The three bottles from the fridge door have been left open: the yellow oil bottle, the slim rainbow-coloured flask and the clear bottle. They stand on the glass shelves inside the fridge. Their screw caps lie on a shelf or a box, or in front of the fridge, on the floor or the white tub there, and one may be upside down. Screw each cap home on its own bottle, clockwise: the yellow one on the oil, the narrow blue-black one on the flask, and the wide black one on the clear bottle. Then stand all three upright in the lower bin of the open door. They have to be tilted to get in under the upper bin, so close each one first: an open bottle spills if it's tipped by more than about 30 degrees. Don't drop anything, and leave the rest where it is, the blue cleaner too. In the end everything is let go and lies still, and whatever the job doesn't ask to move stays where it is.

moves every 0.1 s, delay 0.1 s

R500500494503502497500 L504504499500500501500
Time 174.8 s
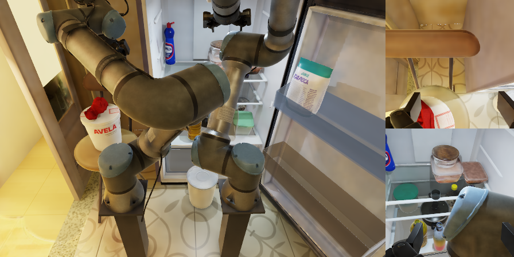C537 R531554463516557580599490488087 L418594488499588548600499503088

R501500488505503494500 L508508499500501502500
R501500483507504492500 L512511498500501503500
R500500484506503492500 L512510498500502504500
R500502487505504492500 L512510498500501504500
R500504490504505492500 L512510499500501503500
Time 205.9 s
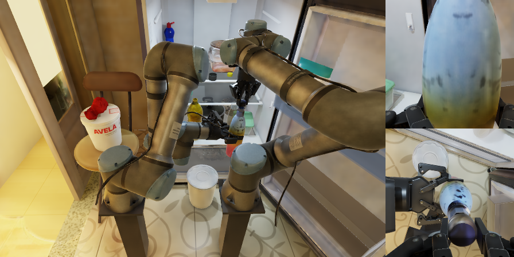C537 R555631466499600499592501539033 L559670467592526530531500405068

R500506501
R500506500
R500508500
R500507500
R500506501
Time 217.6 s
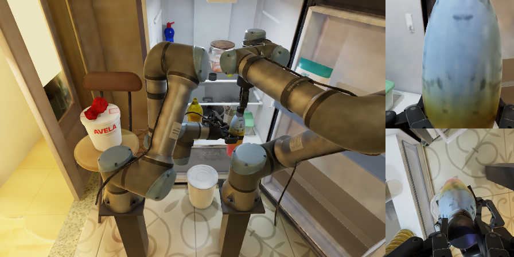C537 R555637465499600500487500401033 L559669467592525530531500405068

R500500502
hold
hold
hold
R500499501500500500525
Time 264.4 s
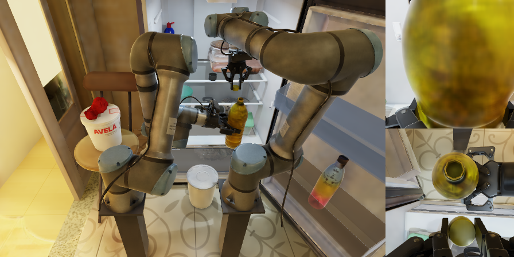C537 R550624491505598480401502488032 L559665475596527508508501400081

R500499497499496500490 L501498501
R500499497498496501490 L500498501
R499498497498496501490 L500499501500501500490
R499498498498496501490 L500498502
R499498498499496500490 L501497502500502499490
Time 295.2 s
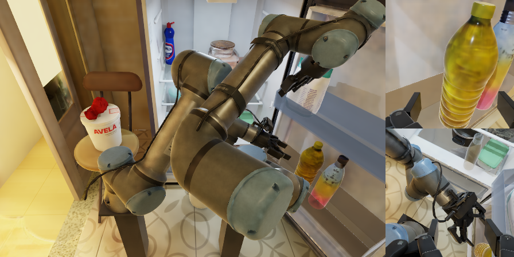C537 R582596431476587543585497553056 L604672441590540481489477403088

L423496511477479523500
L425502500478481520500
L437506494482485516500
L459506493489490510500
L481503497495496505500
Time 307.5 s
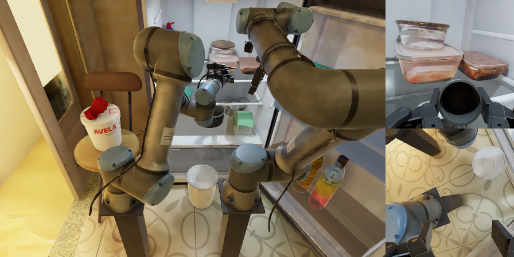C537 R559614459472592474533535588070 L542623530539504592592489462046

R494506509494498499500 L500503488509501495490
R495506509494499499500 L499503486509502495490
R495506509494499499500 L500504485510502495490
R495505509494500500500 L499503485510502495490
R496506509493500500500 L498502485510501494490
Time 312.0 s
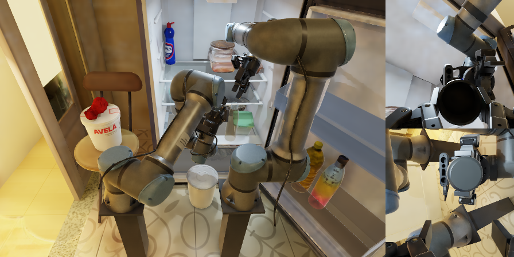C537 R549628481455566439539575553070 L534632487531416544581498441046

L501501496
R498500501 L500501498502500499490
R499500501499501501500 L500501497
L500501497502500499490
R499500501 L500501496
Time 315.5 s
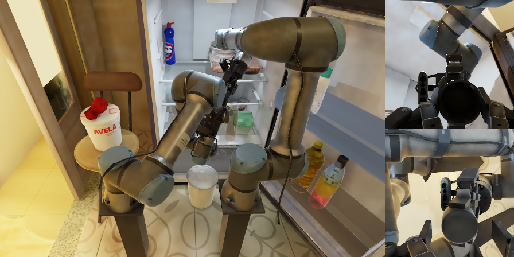C537 R535634486454563438538577551070 L535632485530414541580500440046

R499502497
R499502497
R499502498
R498501497
R498501497
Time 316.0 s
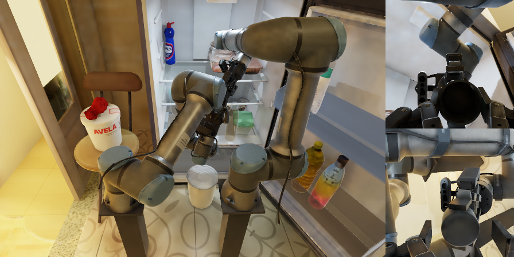C537 R534635485454563438538577551070 L535632485530414541580500440046

R499501497
R499502498
R499502498
R499502497
R499501497
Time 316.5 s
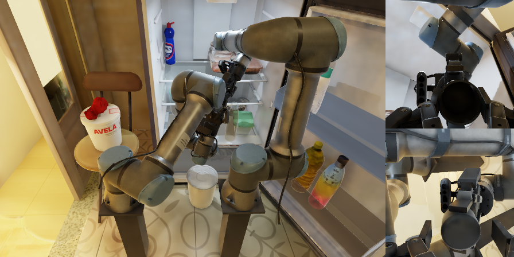C537 R534635484454563438538577551070 L535632485530414541580500440046

R499501497
R499501498
R500501498500500500460
R500500499500500500460
R500500499500500500460
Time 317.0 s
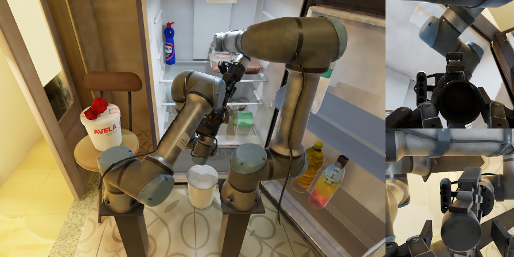C537 R533636484454563438538577551054 L535632485530414541580500440046

R500499499500500500460
R500500499500500500460
R500500499500500500460
R500500499500500500460
hold
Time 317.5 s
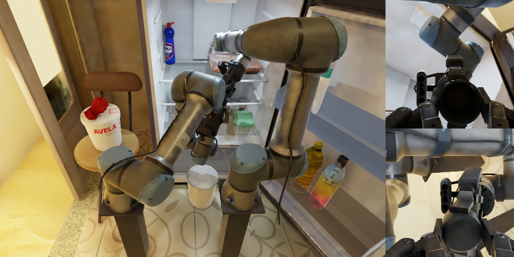C537 R533636484453563438538577550046 L535632485530414541580500440046

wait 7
L500500500501500500540
L500500500501500500540
L500500500501500500540
L500501500500500500534
L500501500500500500522
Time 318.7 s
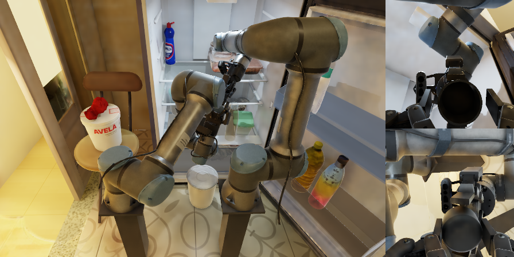C537 R533636484453563438538577551046 L535632485530414540580500440078

L500501500500500500510
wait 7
R503496503501500500490 L499505499498500501500
R507491505502500500490 L499511497496500502500
R510487508503499500490 L498515496495500503500
R510487508504499499490 L499515495495500503500
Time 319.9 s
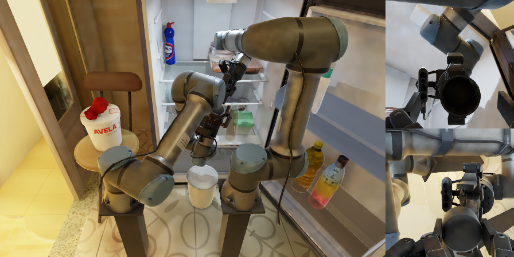C537 R535634485454564439538577552046 L534635484532416543580499440088

R510487508504499499490 L499515495495500503500
R508490506 L499512496496500502500
R508489503504500499490 L501512497493500503500
R508488501506499499490 L503513499490500505500
R510486500508499499490 L504515499487500507500
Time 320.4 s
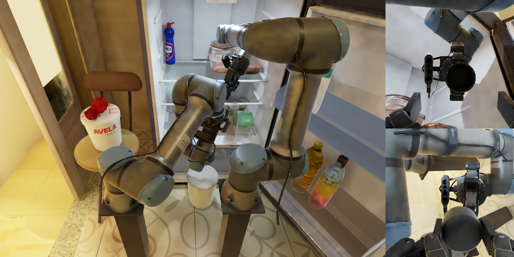C537 R539629487456569442539573557046 L534641483536422551580497440088

R510487498508498498490 L504516500487500508500
R510488497509498498490 L504516501487500508500
R509490497508498498490 L505515502488500507500
R507493495507498498490 L505514505489500507500
R507496494506497497490 L506513507490500506500
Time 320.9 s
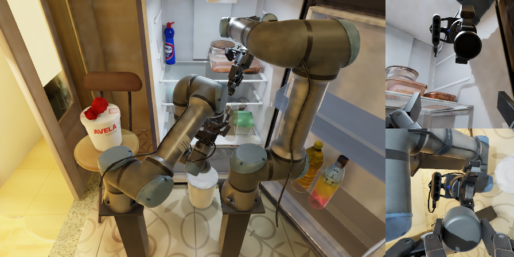C537 R543624486459576449539565566046 L536648484544438565581495441088

R507498492506496497490 L506512509491499507500
R506498493505496497490 L505510509492499506500
R505499493505497497490 L505509509493499506500
R504500493505497497490 L506509510493500505500
R505501492505496497490 L506509511493500505500
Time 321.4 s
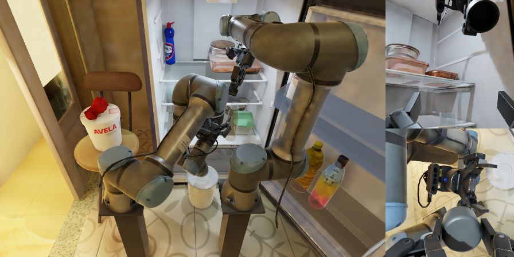C537 R545624482466582454538557573046 L539654488548451573582495443088

R505500492505496497490 L506509512493499505500
R505500492505496497490 L506509512494499505500
R503499495504497498490 L504506508496499503500
R504499495504497498490 L504507506496500503500
R505498495505497498490 L504509506494500504500
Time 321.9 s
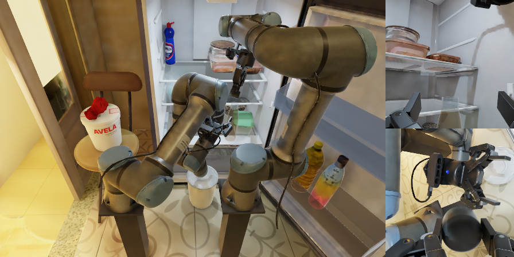C537 R547624479471586457536551578046 L541658492550461577583495444088

R507497493506497497490 L506512508493500506500
R507497493507496497490 L506512508492500506500
R506497495506497498490 L505510507494500505500
R505498494506497498490 L504510508494500504500
R505498494505497497490 L505510509494499504500
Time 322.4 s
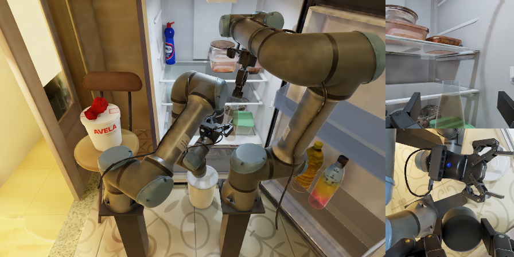C537 R550623476477590464534543584046 L543664496553474581583496444088

R506499492506496497490 L505511510493499505500
R507499493506496497490 L505511509493499506500
R507499493506496497490 L505511509494500505500
R506498494506497497490 L505512509494500505500
R506498494506497497490 L505512509494500505500
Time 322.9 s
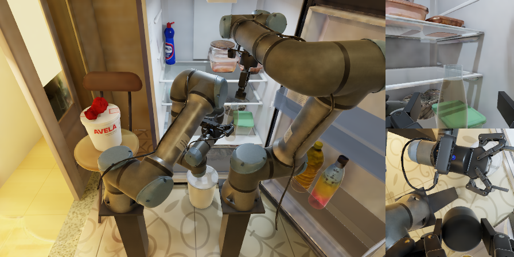C537 R553623473483594470530534589046 L545670500553487583584497446088

R507498493507497497490 L505512509493500506500
R507499493507496497490 L505512509493500505500
R507499493506496498490 L504512509493500505500
R506498494506497498490 L504512509494500505500
R506498494506497498490 L504512508494500505500
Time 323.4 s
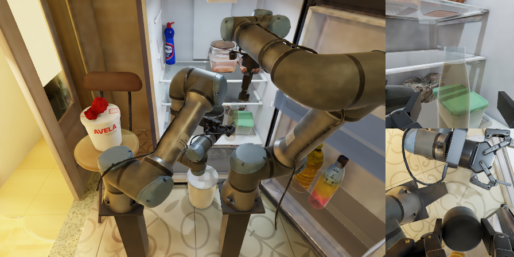C537 R556623470488597478527524593046 L547676505554501584584498446088

R506498494506497497490 L504511507494500505500
R506499494505497498490 L504510507495500504500
R505499495505498498490 L503508506496500504500
R504499496505498498490 L502508506496500503500
R503499497504498498490 L502505505496500503500
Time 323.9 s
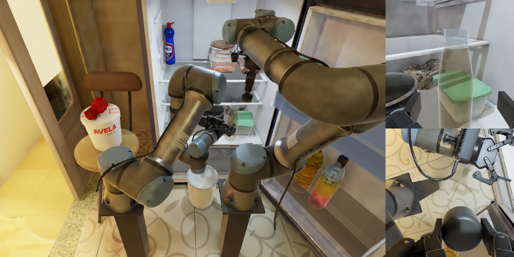C537 R559622467493599486524515596046 L549681508553511584584499446088

R503499497503498499490 L502505504497500502500
R503500497503499499490 L502504504497500502500
R503499498503498499490 L502505503497500502500
R503499498503499499490 L502505503497500503500
R503499498503499500490 L501504503
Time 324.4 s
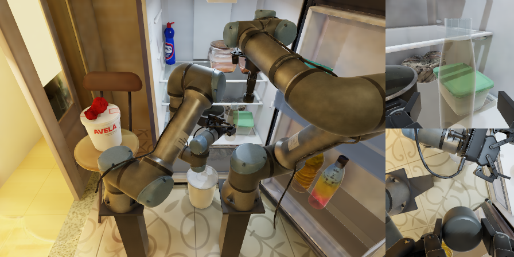C537 R560622466495599490521511597046 L550684509553517583585499447088

R503500498503499499490 L501504503498500502500
R502500498503499499490 L501503502
R502499499 L501503502498500502500
R501499499502499500490 L501502502
R501499499 L501502502498500501500
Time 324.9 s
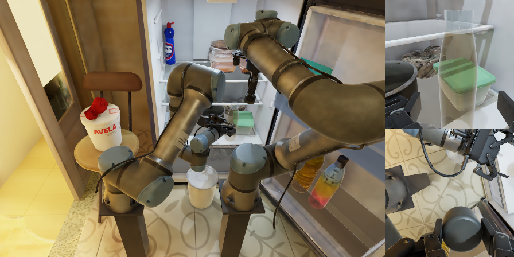C537 R561622465496600493520508598046 L550686510552521583585500447088

R501499499 L501502501
R501500499502499499490 L501502501498500501500
R502500499 L501501501
L501501502
R501499499 L501501501499500501500
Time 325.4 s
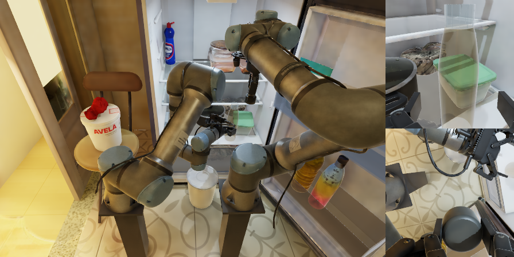C537 R562622464497600495519506598046 L550687511552523582585500447088

R501499499501500500490 L501502502
R502499499 L500502501
R502500499502499500490 L501501501499500501500
R501500499 L501502501
R501500499502499499490 L501502501
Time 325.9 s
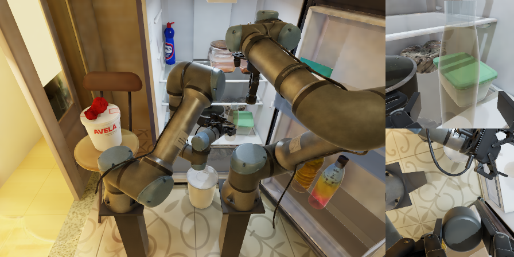C537 R562622464497600496518504598046 L551688512551525582585500447088

R501499499 L501500501499500501500
hold
hold
hold
hold
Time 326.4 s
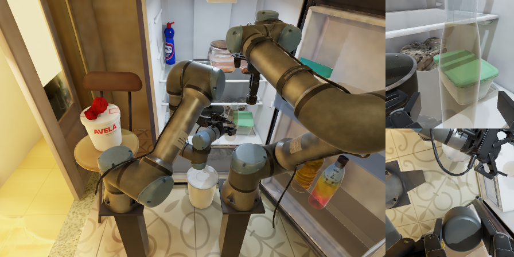C537 R562622464498600497518503598046 L551688512551527582585500447088

L502500502
L505502506
L507503509
L507504509
L507504508
L506504507
L506505508
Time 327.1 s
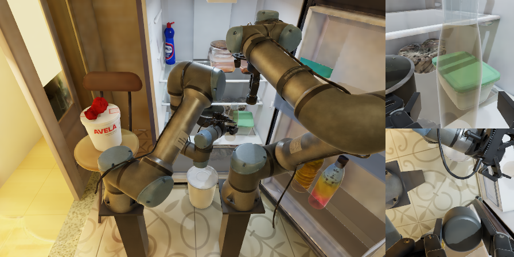C537 R562622464498600497518503598046 L554689516551526582585500447088

L505505508
L506505509
L506505509
L505504509
L505504507
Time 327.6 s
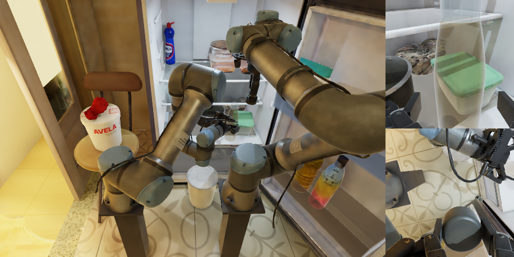C537 R562622464498600497518503598046 L556691520551526582585500447088

L504504506
L504504506
L503504506
L503503505
L503503505
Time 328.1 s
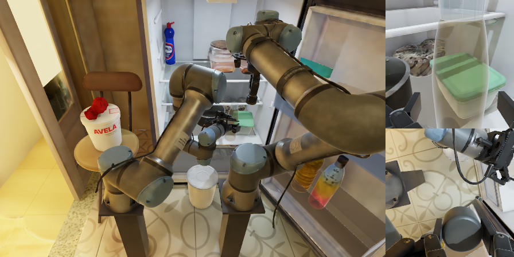C537 R562622464498600497518503598046 L558691522551526582585500447088

L502503504
L502503504
L502503503
L502502504
L502503503
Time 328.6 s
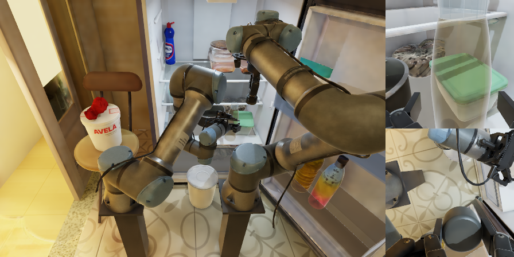C537 R562622464498600497518503598046 L559692524551526582585500447088

L501503503
L501503502
L501502502
L501502503
L502503503
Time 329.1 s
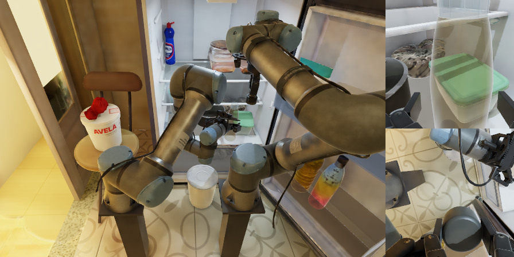C537 R562622464498600497518503598046 L560692525551526582585500447088

L502503503
L501503503
L501502502
L501502502
L501502502
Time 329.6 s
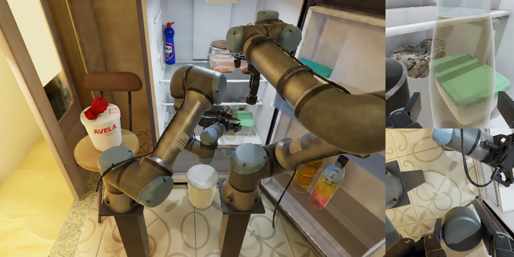C537 R562622464498600497518503598046 L560692526551526582585500447088

L501502502500500500460
L500502501500500500460
L500502500500500500460
L500502500500500500460
L500502500500500500460
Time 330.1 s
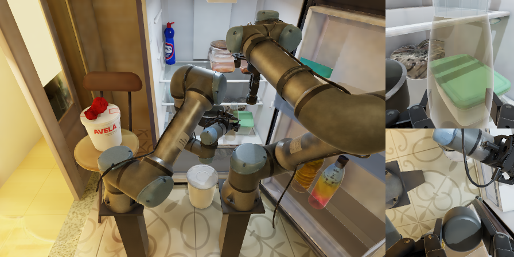C537 R562622464498600497518503598046 L560692526551526582585500447064

L500502500500500500460
L499502500500500500460
hold
hold
hold
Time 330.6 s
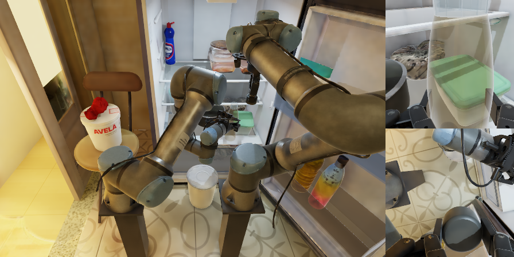C537 R562622464498600497518503598046 L560693526551525582585500447064

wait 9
L499496500
L499490500
L499482498
L500476496
L500476487
L502477478
L502476467
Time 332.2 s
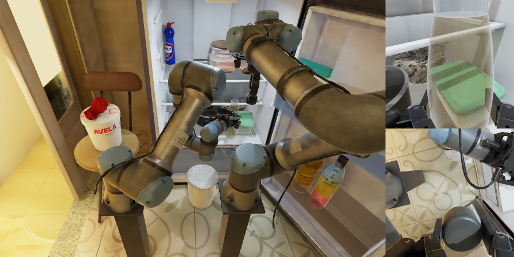C537 R562622464498600497518503598046 L560685522551526582585501447064

L503472462
L501480474
L501489489
L500497501
L500497500
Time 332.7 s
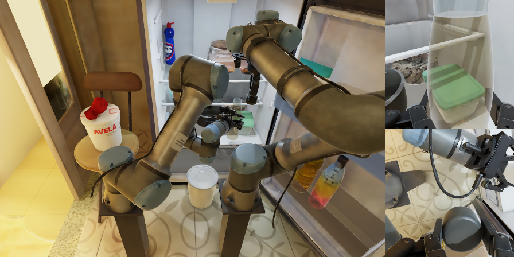C537 R562622464498600497518503598046 L561678512551526582585501447064

L500497500
L500498500
L500498500
hold
L500499499500501500490
L499500496500504501490
L497500491499507502490
L495500485499511503490
L493498478498514503490
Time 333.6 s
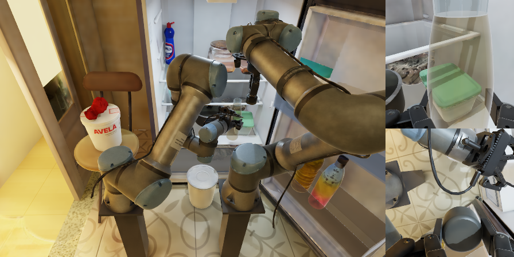C537 R562622464498600497518503598046 L560678510557528577580501441064

L491496471499517503490
L490493464498519502490
L490491458499521502490
L489488453499521500490
L489484450500521499490
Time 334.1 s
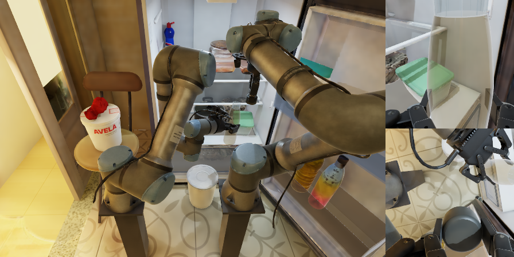C537 R562622464498600497518503598046 L556675493576531557559502419064

L488481449500519498490
L489480450500518497490
L490480454501516496490
L492482461501513496490
L493484469501510497490
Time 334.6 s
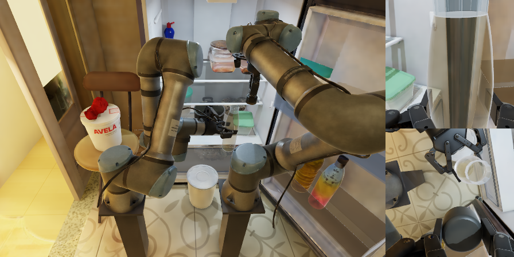C537 R562622464498600497518503598046 L551666472590527534535501406064

L496490480500506498490
L498495491
hold
hold
hold
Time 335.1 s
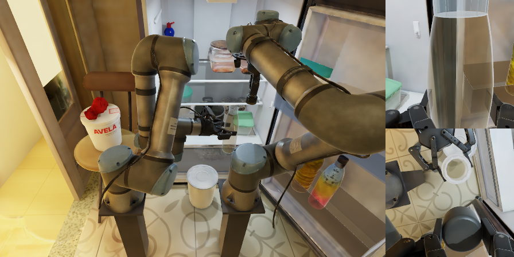C537 R562622464498600497518503598046 L550664467592525529530500405064

hold
R496501501
R492503501
R489504502
R489504501
R489504502501500500490
R489504501
R489504501
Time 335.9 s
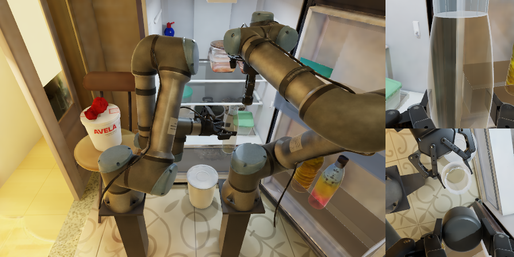C537 R557624464498600498518502598046 L550664467592525529530500405064

R489504501501500499490
R491504501
R491504501
R491504501
R489504502
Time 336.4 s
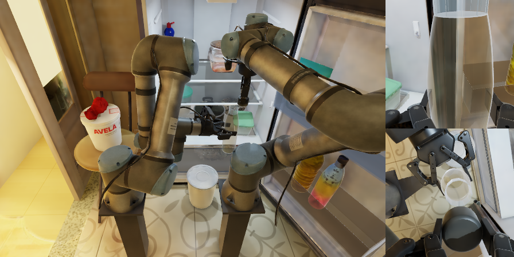C537 R553625465499600499518501598046 L550664467592525529530500405064

R489504502
R489504502500500499490
R489505501
R489505501
R489505501
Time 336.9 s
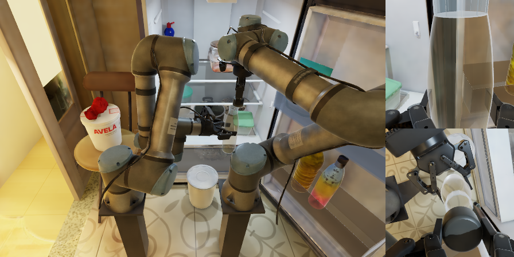C537 R549627465500600500518501598046 L550664467592525529530500405064

R490504501501500499490
R494506501
R498509500
R500512500
R500512500
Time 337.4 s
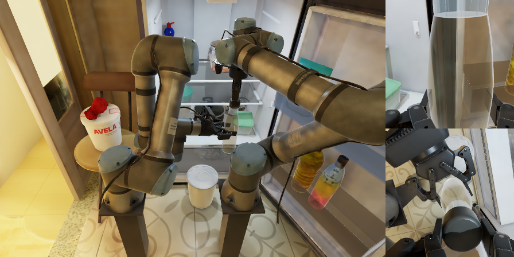C537 R546630466500600500518499598046 L550664467592525529530500405064

R500510500
R501510499
R501509499
R500509499
R500507500
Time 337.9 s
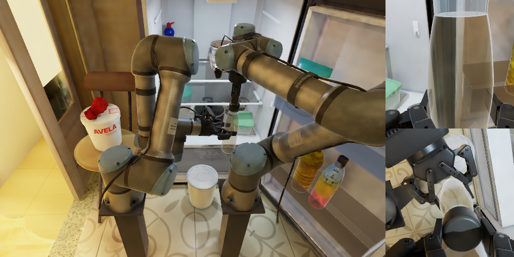C537 R546634466500600501518499598046 L550664466592525529530500405064

R500506500
R500504500
R500504499
R500503499
R500503499
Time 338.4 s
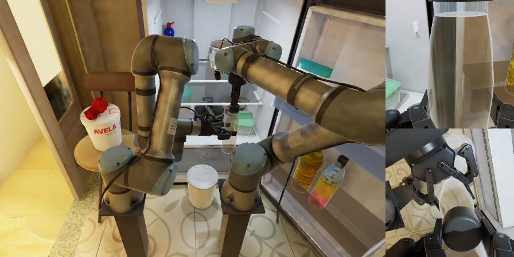C537 R546635466500600501518499598046 L550664466592525529530500405064

R500502499
R500503499
R500503499
R500503499
R500502499
R500502499
